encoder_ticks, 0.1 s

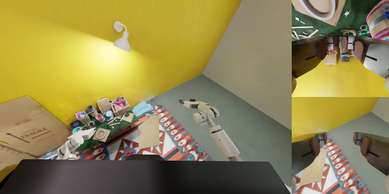R joints 109 -89 71 80 -10 -54 -157, 714 -425 268, 73 -1 -69, -3 -100 -1, 101. L joints -74 -115 65 -101 -5 35 -152, 492 550 99, 68 12 -73, -18 98 0, 18. Torso joints 153. Base. Camera 64 2 1098, 64 0 -77, 1 -100 1
3294,1039,2856,2956,1938,1433,262,101,1202,736,2788,901,1991,2451,323,18,153,0,0,2048

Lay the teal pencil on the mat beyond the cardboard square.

3294,1039,2856,2956,1938,1433,262,101,1188,747,2785,971,1983,2397,323,17,153,0,0,2048
